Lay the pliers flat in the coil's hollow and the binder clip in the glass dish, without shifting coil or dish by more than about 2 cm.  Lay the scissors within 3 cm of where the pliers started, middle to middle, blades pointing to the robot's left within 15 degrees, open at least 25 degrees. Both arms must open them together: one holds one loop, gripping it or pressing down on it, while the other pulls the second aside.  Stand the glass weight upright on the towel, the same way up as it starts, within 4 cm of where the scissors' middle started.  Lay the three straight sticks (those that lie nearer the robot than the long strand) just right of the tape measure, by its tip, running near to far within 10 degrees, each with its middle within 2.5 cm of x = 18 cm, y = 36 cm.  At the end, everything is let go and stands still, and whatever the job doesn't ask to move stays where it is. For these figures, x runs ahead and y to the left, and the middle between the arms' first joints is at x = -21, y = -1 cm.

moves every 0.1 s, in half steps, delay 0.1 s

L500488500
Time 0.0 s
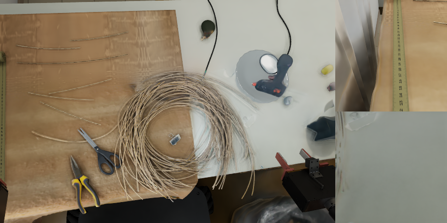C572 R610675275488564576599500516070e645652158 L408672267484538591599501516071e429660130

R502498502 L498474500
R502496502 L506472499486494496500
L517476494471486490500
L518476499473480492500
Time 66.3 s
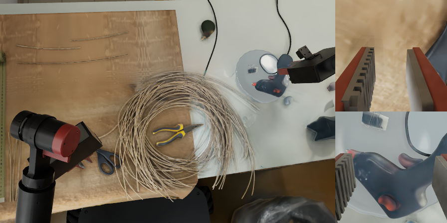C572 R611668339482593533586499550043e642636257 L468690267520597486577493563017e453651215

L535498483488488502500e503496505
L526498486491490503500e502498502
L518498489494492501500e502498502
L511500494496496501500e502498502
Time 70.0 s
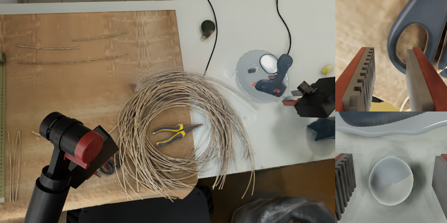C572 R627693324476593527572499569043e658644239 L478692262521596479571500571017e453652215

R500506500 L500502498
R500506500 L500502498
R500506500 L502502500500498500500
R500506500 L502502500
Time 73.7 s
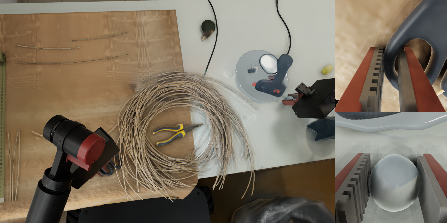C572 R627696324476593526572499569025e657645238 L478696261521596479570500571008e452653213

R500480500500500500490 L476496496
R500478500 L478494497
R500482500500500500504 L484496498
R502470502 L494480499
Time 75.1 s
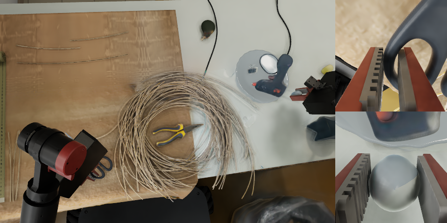C572 R625682323474593524567500574024e658640243 L473688258523596483557501582008e454654211

L505512495502472502493e504514476
L506516489504462503493e506520462
L506518485502454502493e507522455
L507518483500448502493e508522451
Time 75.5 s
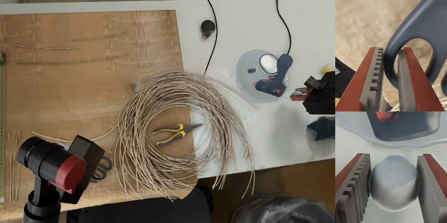C572 R625682323474593524567500574024e658640243 L475691256525596491532501595008e455657204

L507516481500446500493e510522447
L507512481500446498493e508520445
L505510481501450496493e508518447
L503508482501458496493e507514453
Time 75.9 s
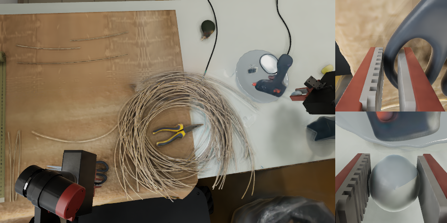C572 R625682323474593524567500574024e658640243 L476693252528596502491500600008e457661194

L502504486501468496493e505508466
L501502492500482498493e503504480
L501502496498492498493e503502494
hold
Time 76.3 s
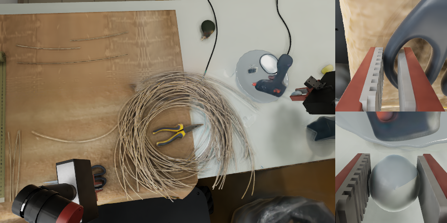C572 R625682323474593524567500574024e658640243 L476694251529596506476501597008e458663189

hold
hold
hold
R467466489500484500500
R435430478500468502500
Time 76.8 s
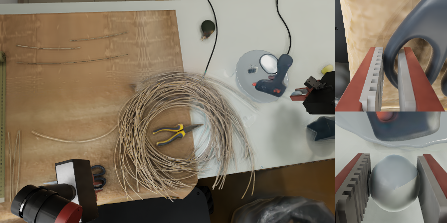C572 R623679322473594522564500577024e657639245 L476694251529596506476501597008e458663189

R424418478502462502500
R424420480502462500500
R457456489502480500500
R490490498
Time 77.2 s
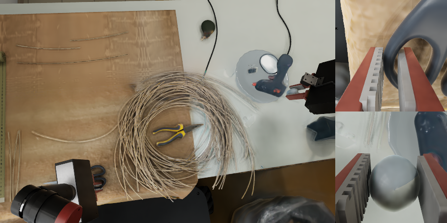C572 R608664319467593517543499590024e653635252 L476694251529596506476501597008e458663189

hold
hold
hold
R488504502498498502500e493500505
R448514506497496504500e472504514
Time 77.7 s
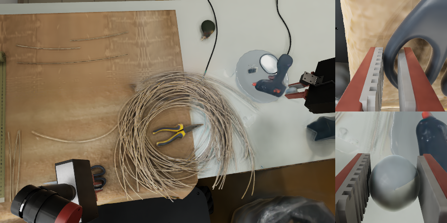C572 R608665318467593516543500590024e649635254 L476694251529596506476501597008e458663189

R400528509495494505500e446510522
R351536508493490509500e418510532
R314540498493486509500e396510535
R286540484493484507500e378506532
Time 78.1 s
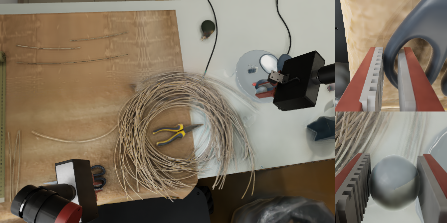C572 R578673319461592509537507593024e634637258 L476694251529596506476501597008e458663189

R265538464493482505500e363498526
R258534443496480501500e354492514
R263530423500478500500e352486502
R275524407502478498500e356480488
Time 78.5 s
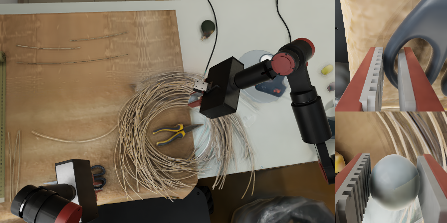C572 R527681308459591500523510597024e605636261 L476694251529596506476501597008e458663189

R297518398507480497500e364476477
R322512396510482498500e380474467
R353510403510484498500e396474464
R385506416510486498500e416476465
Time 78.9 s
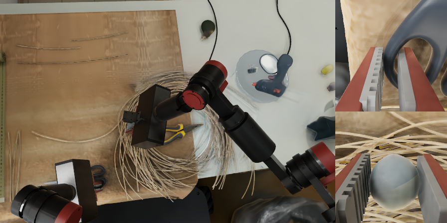C572 R488684286461592501510504599024e581631256 L476694251529596506476501597008e458663189

R419502437509490497500e440480471
R455500463504494499500e466488483
R484500485e489498494
hold
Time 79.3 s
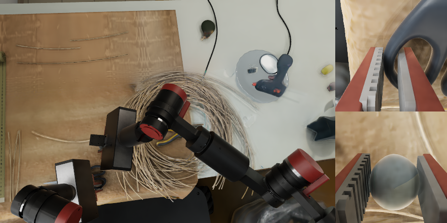C572 R477684278462593502505500600024e570628252 L476694251529596506476501597008e458663189

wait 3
R500502500
R500504500
R500506500
R500506500e494512485 L502502500
R500506500e491514480
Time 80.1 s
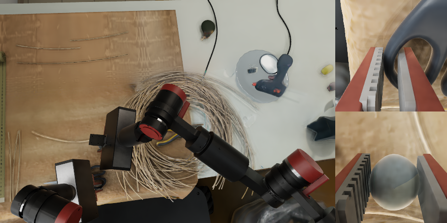C572 R477685279462592504506498600024e570629251 L477694251529595507475501597008e458663189

R498506498
R500506498
R500506500
R500506500 L500502500
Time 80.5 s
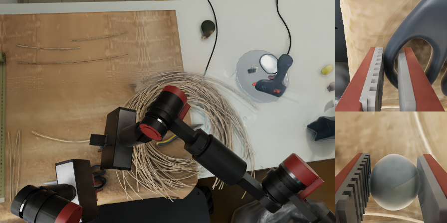C572 R477686278462593503506499600024e569630248 L477694251529595507475501597008e458663188

R500506500e494510485 Le488504500
R500506500e493510483 Le488504500
R500506498 L500502500
R500506500
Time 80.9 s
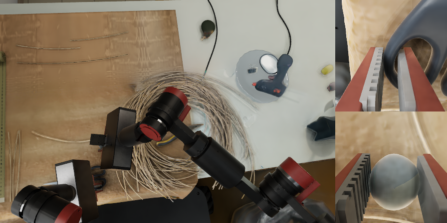C572 R477687279462592503506499600024e568631247 L476695250529595506475501597008e457663188

R500506500 L500502500
R500506500
R500506500 L500502500
R500506500e494508485
